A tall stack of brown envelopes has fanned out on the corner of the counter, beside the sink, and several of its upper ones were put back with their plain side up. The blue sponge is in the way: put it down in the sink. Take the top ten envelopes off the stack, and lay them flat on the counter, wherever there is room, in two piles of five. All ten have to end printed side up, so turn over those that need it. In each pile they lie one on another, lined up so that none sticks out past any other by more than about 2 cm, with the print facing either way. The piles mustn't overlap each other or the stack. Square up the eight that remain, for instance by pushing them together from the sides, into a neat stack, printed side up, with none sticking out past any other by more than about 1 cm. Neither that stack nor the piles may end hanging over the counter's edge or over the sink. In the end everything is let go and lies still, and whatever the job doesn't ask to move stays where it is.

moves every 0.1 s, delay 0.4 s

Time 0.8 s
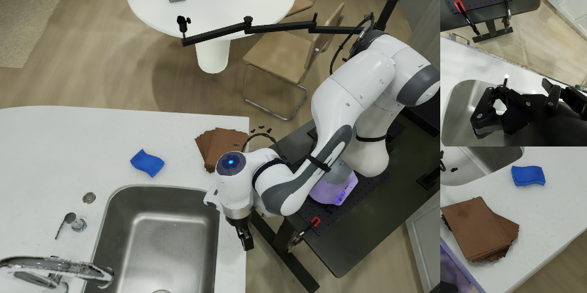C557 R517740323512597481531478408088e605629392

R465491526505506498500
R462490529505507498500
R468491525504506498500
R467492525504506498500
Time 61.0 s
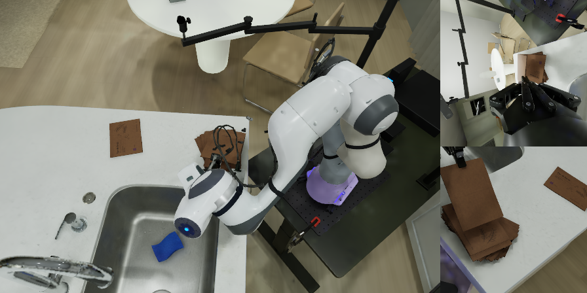C557 R501723384522550584488587452002e579636377

R444506514498490491498
R444507513498489491498
R443506513498489490498
R444506513498489490498
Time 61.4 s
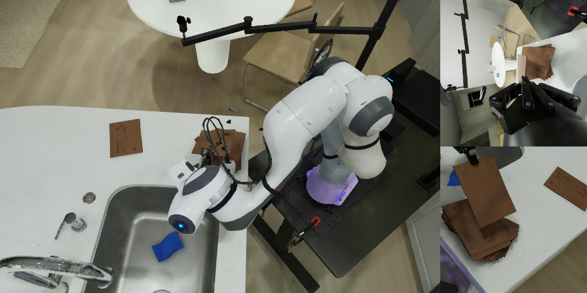C557 R492721389517548586499588452002e577637376

R443506514498490490498
R442506514498490491498
R443506514498490491498
R442507515498489491498
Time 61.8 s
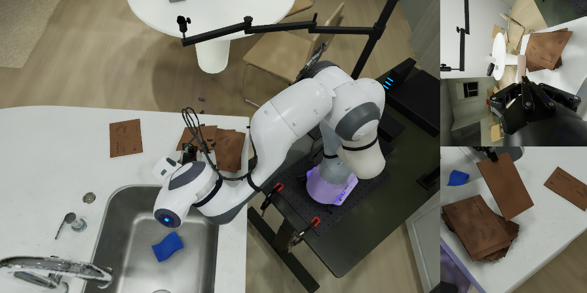C557 R479720394511546588513587452002e571640376

R442507515498489491498
R442507515498489491498
R442507515499489491498
R442507516499489490498
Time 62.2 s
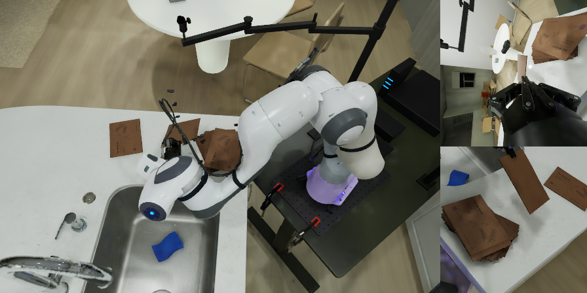C557 R465719399506546589527585454002e565644375

R442508515498489491498
R441508516498489491498
R441508517498489491498
R441508517498489491498
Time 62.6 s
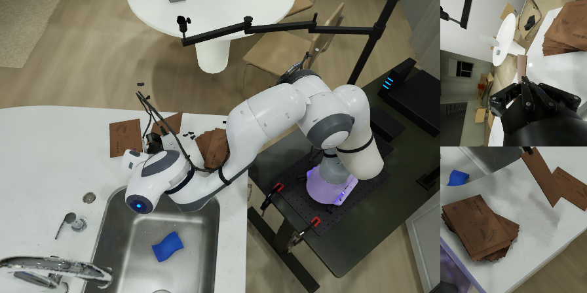C557 R451719404500546589540581458002e559648376

R441508517498489491498
R440509517498489491498
R441509517498489491498
R440509518498489491498
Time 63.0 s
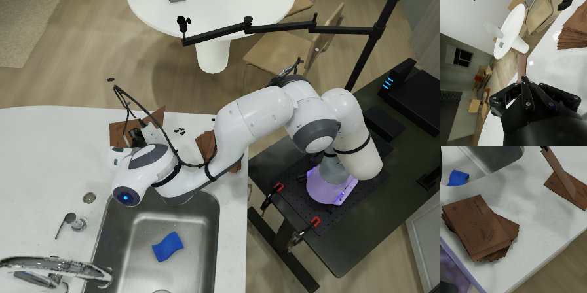C557 R437718408494546589553577463002e553653376

R440509519498489491498
R440509519498489492498
R454510514502481475498
R468511509505473458498
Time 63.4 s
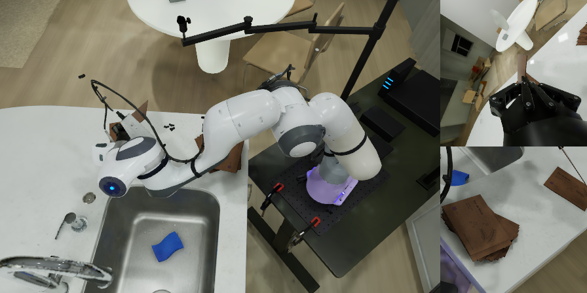C557 R424718413489547587564570470002e546661378

R479512505508468446498
R486511502505475458498
R490510503506474454498
R493510504508471448498
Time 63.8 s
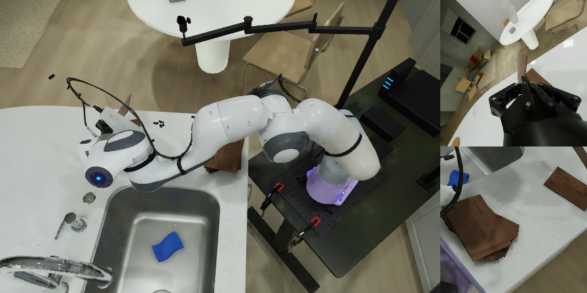C557 R411717417485548586580557482002e539669379

R495510505509468441498
R496511506506476454498
R497511506507474452498e495510502
R497511506508471447498e495509502
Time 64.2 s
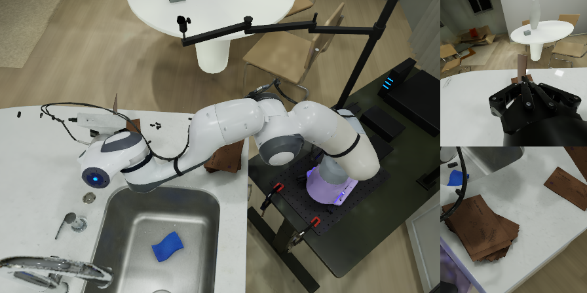C557 R408717417483548586598512513002e537673379

R497517505507474453498
R497523503505479462498
R497528502503484471498
R497531502502486475498
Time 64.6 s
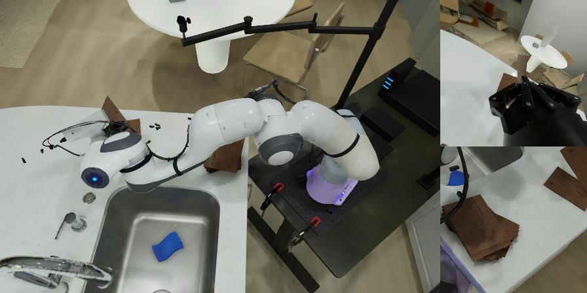C557 R408717417483548586583460539002e537674380

R496532502502486477498
R496532503502486478498
R496531503502486478498
R496530504502486479498
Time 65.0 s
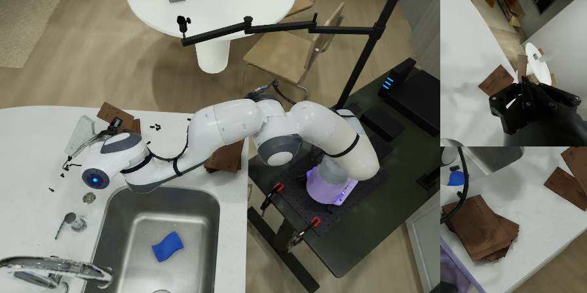C557 R408720418484548586547427549002e536675380

R496530504502486479498
R496531504501486479498
R496532504501488480498
R497533504500488481498
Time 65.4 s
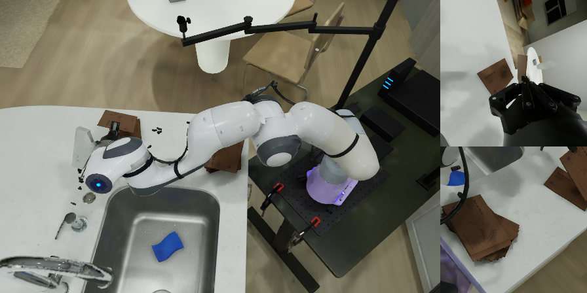C557 R408725417483548586525417550002e536675380

R497536500499492487498
R498539497498495493498
R500543493497498497498
R500545491497499499498
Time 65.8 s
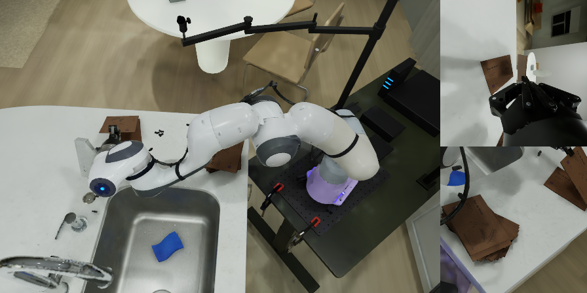C557 R408731417483547586501412548002e536676380

R500537492
R500535493497500501498
R500534495497500502498
R500534496496500502498
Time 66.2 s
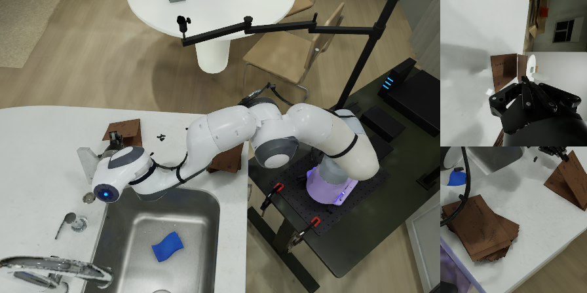C557 R409738416483548586490412547002e535678380

R501537496495500501498
R500537496495500501498
R500537496494500501498
R500538497494501501498e494512510
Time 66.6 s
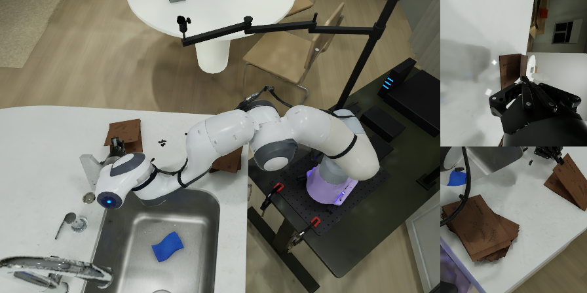C557 R409743414482546587489411545002e534680379

R500538497494501500498e494512510
R501539498494501500498
R501537499494501500497
R501533500494502500497
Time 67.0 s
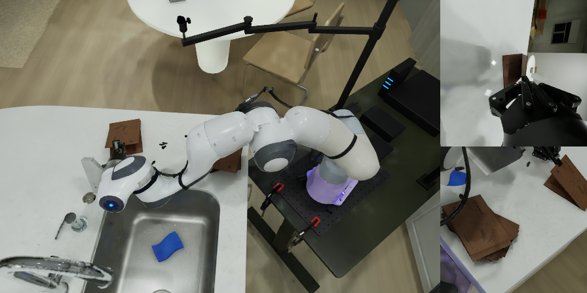C557 R409745413482545587490411544002e534680378

R501530501494502500497
R501528502493502500497
R501527502493502500497
R501527502493502500497
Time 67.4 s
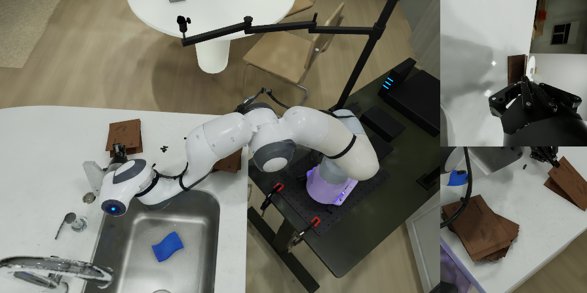C557 R409748412481545587489411544004e533682379

R501527502493502500497
R501524503494502500496
R500519504496501500495
R499511504497501501495
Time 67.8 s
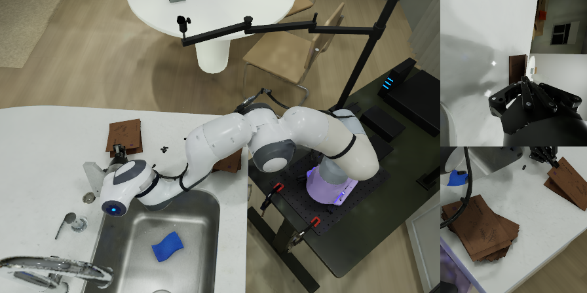C557 R409749411481545587489411544004e533682379

R499504502
hold
R500497497
R500497496
